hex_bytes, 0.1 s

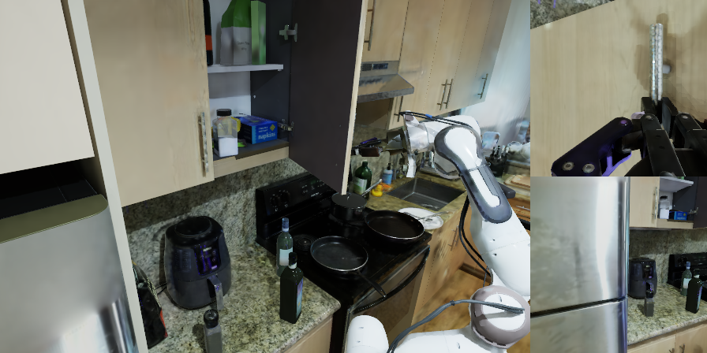R 277 303 956, -92 31 26, -27 0 -96, 12. Camera 1019, 0 38 93, 100 0 0

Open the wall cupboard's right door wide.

8067EA7EF7F07FE804FFC
